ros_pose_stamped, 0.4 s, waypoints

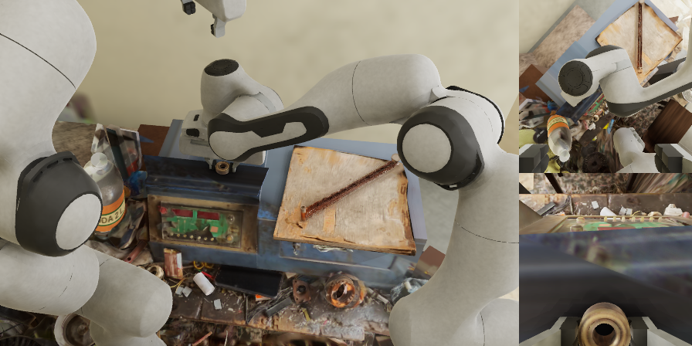R 397 175 288, 1 5 -100, 3 100 5, 34. L 313 168 717, 0 0 -100, -73 -68 0, 77. Camera -385 -14 1090, 69 9 -72, 13 -99 0
right_pose: {position: {x: 0.3971, y: 0.1753, z: 0.2880}, orientation: {x: 0.014, y: 1.000, z: 0.025, w: 0.004}}
right_gripper: {position: 0.0339}
left_pose: {position: {x: 0.3127, y: 0.1684, z: 0.7170}, orientation: {x: -0.917, y: 0.398, z: 0.000, w: 0.001}}
left_gripper: {position: 0.0774}

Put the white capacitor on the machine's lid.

right_pose: {position: {x: 0.3971, y: 0.1747, z: 0.2917}, orientation: {x: 0.013, y: 1.000, z: 0.025, w: 0.006}}
right_gripper: {position: 0.0490}
left_pose: {position: {x: 0.3129, y: 0.1683, z: 0.7170}, orientation: {x: -0.917, y: 0.398, z: 0.000, w: 0.001}}
left_gripper: {position: 0.0780}
